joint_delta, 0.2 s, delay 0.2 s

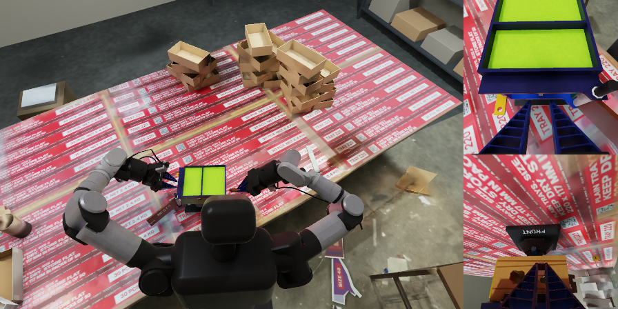R joints -54 -74 28 -119 68 -68 -122, 327 -75 131, 3 63 -78, -100 7 1, 12. L joints 35 138 22 -91 4 -68 18, 364 204 162, -3 -75 -66, -100 4 0, 28. Camera -200 -37 1220, 55 -1 -83, -6 -100 -3

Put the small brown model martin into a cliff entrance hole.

R469510530495508515518488 L500500500500500500500501
